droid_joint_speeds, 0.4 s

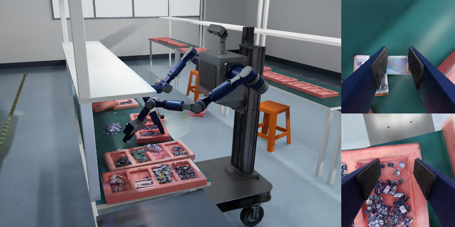R joints -45 97 61 -56 33 116 -133, 358 -97 59, -38 9 -92, 23 97 0, 50. L joints -132 -122 123 -37 -5 53 5, 601 -64 47, 37 -43 -82, -75 -66 0, 31. Camera 940 1678 857, -32 -88 -34, -94 34 0

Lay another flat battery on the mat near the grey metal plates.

[0.00, 0.00, 0.00, 0.00, 0.00, 0.00, 0.00, 0.42, -0.03, -0.01, -0.01, 0.11, 0.00, -0.09, 0.00, 0.86]
